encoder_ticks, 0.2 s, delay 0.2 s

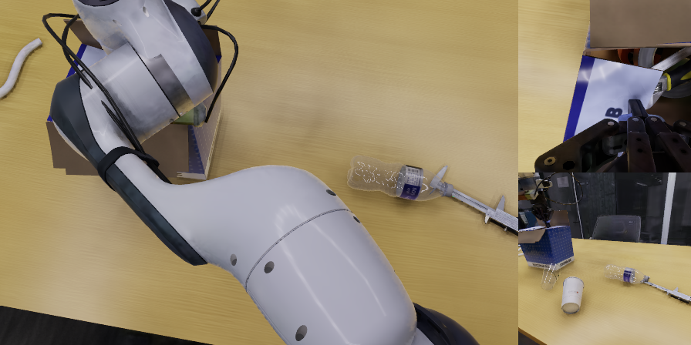R joints 22 29 23 -77 -19 113 39, 590 451 246, 17 3 -98, -15 99 1, 1. Camera 219 216 989, 33 7 -94, 21 -98 0
2304,2381,2304,1175,1834,3328,2488,1

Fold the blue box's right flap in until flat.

2303,2375,2302,1171,1833,3323,2487,0
